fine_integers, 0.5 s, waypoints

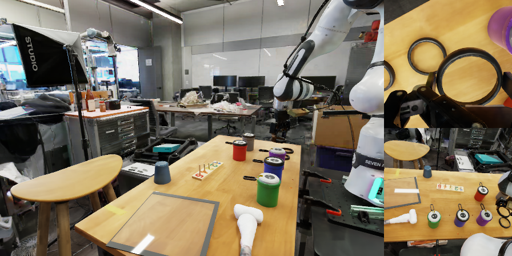R 320 -269 120, 2 -1 -100, 46 89 0, 79. Camera 251 832 426, 46 -86 -23, -88 -48 -1
32043,-26921,11968,7378,30354,-17,7910

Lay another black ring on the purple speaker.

31147,-18474,13390,7737,30414,-71,3963
